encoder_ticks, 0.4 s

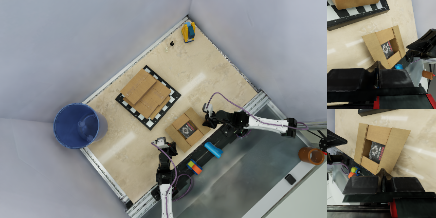R joints 38 37 21 -27 -9 31, 143 -133 98, 47 58 -67, 33 -82 -47, 0. L joints -38 54 25 -8 14 -31, 179 86 109, 45 -66 -60, -40 -75 53, 0. Camera 276 84 1353, 8 -7 -99, -66 -75 0
2480,2465,2290,1745,1941,2397,0,1614,2658,2328,1955,2208,1691,0

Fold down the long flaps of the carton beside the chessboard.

2141,2488,2238,1784,1592,2113,0,1676,2709,2145,2200,2313,1723,0
